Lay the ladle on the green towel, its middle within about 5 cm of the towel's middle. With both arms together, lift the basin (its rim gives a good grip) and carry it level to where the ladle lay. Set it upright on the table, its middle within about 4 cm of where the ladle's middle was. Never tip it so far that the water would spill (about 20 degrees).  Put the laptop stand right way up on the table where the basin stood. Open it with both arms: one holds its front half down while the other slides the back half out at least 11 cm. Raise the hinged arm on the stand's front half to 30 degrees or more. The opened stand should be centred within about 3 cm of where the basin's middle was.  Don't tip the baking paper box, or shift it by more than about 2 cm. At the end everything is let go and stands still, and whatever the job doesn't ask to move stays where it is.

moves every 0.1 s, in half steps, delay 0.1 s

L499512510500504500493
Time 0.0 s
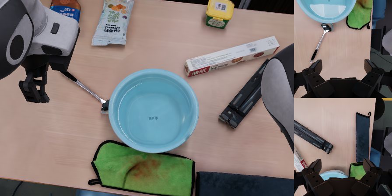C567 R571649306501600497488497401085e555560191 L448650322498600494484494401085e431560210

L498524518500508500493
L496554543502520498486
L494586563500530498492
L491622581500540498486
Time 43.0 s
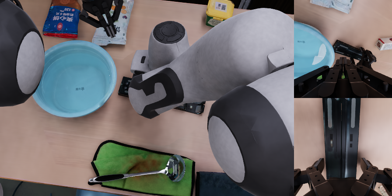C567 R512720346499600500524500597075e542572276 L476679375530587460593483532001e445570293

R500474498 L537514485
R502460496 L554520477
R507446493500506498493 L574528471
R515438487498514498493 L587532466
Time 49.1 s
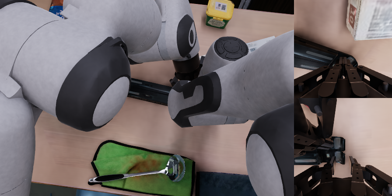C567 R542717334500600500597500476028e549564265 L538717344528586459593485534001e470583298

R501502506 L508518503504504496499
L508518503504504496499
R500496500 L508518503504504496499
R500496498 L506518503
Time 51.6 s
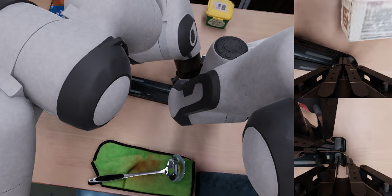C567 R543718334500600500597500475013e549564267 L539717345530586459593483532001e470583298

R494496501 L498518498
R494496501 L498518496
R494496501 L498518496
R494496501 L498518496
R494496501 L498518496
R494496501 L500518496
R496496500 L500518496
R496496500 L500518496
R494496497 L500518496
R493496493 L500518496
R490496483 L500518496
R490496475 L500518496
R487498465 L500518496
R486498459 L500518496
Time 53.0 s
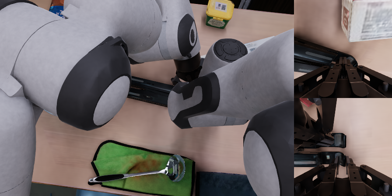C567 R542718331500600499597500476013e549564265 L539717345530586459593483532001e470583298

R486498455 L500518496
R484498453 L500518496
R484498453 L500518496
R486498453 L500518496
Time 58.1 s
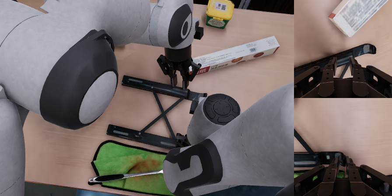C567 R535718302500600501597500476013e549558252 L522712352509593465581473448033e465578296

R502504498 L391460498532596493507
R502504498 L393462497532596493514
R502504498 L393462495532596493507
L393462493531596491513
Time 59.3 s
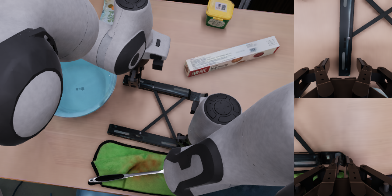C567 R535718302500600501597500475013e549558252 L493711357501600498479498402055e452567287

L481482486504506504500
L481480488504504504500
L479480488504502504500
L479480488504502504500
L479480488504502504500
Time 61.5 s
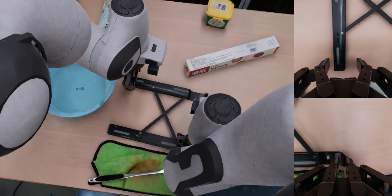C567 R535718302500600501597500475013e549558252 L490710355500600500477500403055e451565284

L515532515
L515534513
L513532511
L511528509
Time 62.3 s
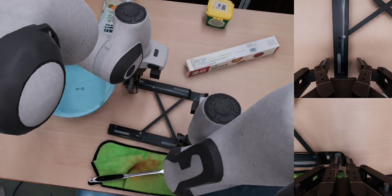C567 R535718302500600501597500475013e549558252 L492717355501600499477499403055e452569290

L503500510
L503500510
L503500510
L503500508
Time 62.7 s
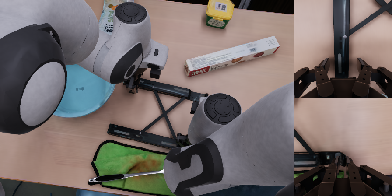C567 R535718302500600501597500475013e549558252 L492717356500600500477500403055e453569290

L502502504
hold
hold
hold
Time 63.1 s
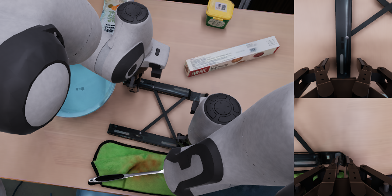C567 R535718302500600501597500475013e549558252 L492717357500600500476500403055e454569290

hold
hold
hold
L500498500500500500460
L500498500500500500460
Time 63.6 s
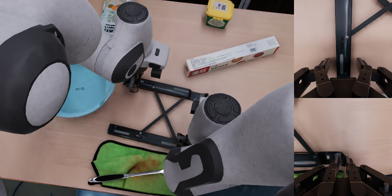C567 R535718302500600501597500475013e549558252 L492717357500600500477500403055e454569290

L500498500500500500460
L500498498500500500460
R498504498 L500498498500500500472
R498504498 L500498498500500500472
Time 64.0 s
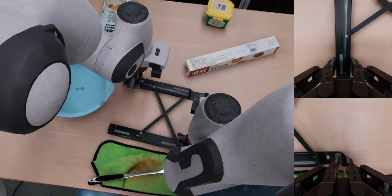C567 R535718302500600501597500475013e549558252 L492717357500600500476500403028e454569290

R498504498 L500498498500500500472
R498504498
R498504498
R498504498
R498504498 L500494498500500504490
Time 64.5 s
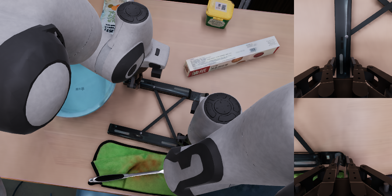C567 R535718302500600500597500475013e549558252 L492717357500600500476500403028e454569290

R498504498 L500490498501500506490
R496504498 L500478498503500516490
R496504498 L502464496504500522490
R494504499 L504450496507500530490
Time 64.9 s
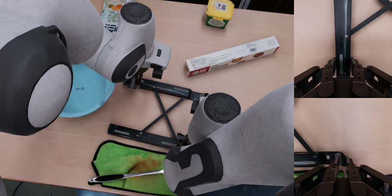C567 R535718302500600500597500476013e549558252 L492717357495600501476500403028e455569289

R494504497 L506438495507500536490
R492504497 L509432493509500537490
R490504497 L511432491509500537490
R490504495 L513434491509500537490
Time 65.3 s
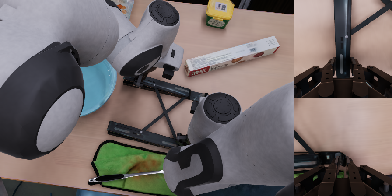C567 R535718302500600500597500476013e549558252 L493709356476597506476500403028e460567284

R488504495 L515434491509500537490
R488504495 L519436490509500537490
R488506495 L521438488509500537490
R488506495 L523442490507500536490
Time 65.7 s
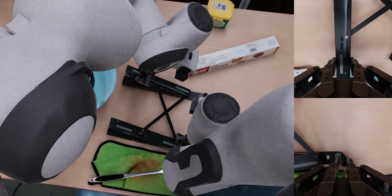C567 R534718301500600500597500476013e549558252 L495701355457590510477500403028e464567280

R488506495 L525450492507502532490
R490506495 L524462494504502526490
R490506495 L520474496502502520490
R490506495 L514486499499502512490
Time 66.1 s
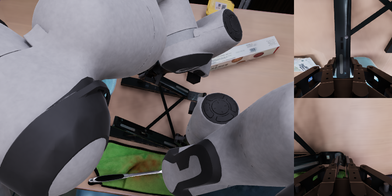C567 R534718301500600500597500477013e549558252 L498695354445582514477501403028e467567278

R490506495 L508492501497502506490
R490506495 L506496501
R490506495 L504496502
R491506495 L504496502
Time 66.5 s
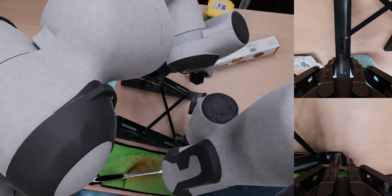C567 R534718301500600500597500477013e549558252 L499694354443581514477501403028e468568279

R491506495 L504496502
R491506495 L504496502
R491506495 L504496500
R491506495 L504496500
R492506497
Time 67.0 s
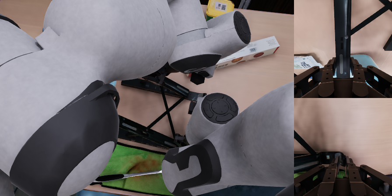C567 R534718301500600500597500477013e549558252 L499694354442580514477500403028e469568279

R492506497
R492506497
R491506495
R492506497
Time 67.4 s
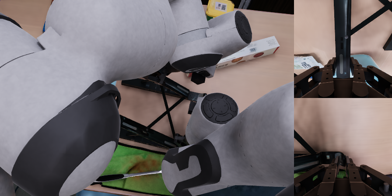C567 R534718301500600500597500477013e549558252 L499694354442580514476500403028e469568279

R494506497
R494506497
R494506497
R494506497
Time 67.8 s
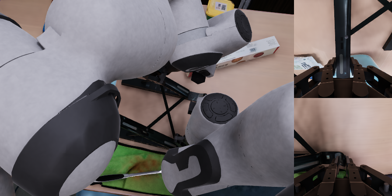C567 R534718301500600500597500476013e549558252 L499694354442581513476499403028e469568279

R494506497
R494506497500502500515 L498498498500500500519
R494506497500502500515 L498498498500500500519
R494506497500502500515 L498498498500500500519
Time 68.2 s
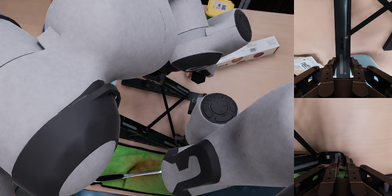C567 R534718300500600499597499477023e549558252 L499694354442581513476499403034e469568279

R492502503504502500505 L498500496502498500514
R493498507 L499504494
R495498509 L499508492
R497498510 L499508492
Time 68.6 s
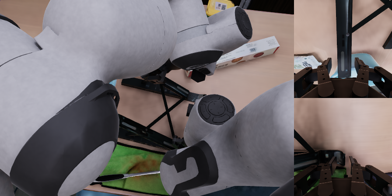C567 R533719299501600498597499476028e548558252 L499692355442581513476499403047e469568279

R501498510 L499508492
R503498510 L497508492
R503496506 L497508494
R502498504 L500506496
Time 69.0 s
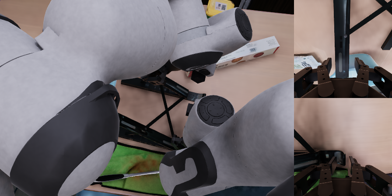C567 R532719301501600500597500476028e548558253 L499693354442580513477499403048e469568279

hold
R502492500 L506496501
R500484498 L510490501
R504464498 L510472503499502492500
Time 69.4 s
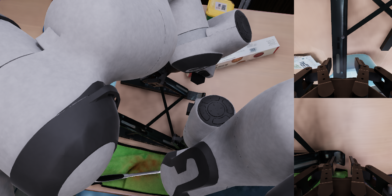C567 R533719301501600501597499476028e548558252 L499693353442580513477499403048e468568278

R508444497 L508454503497502484500
R526410498 L485426511493502464500
R538378501 L459406518487504449500
R560346501 L420388525484504431500
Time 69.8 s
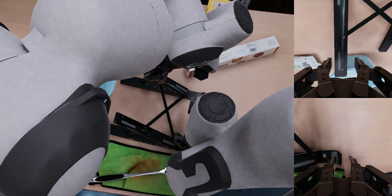C567 R536714302503600499597497476028e553556245 L501687354452587510478499402048e462564274

R578326499503502508500 L390378528483504421500
R586326492505500508500 L390390524485504427500
R583336487505498508500 L405406514490504437500
R564372480507494507500 L444442503496504458500
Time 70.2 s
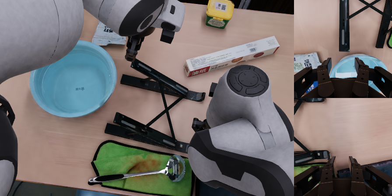C567 R548693305502600498596497473028e566553223 L485670359489599500479498402048e447556264

R546404478505494506500 L478472500500506476500
R524442480504492504500 L500494498501506490500
R512468479502492502500 L508504499500508496500
R506482479500492502500 L506504501500508498500
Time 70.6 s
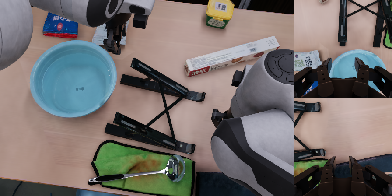C567 R553682304501600500596499472028e572556208 L482666359499600499479499402048e441554258

R506488479500492502500 L504504504502506498500
R507486483500492502500 L505502506502506498500
R505484484500492502500 L505502506502506498500
R505482488502494502500 L503502506
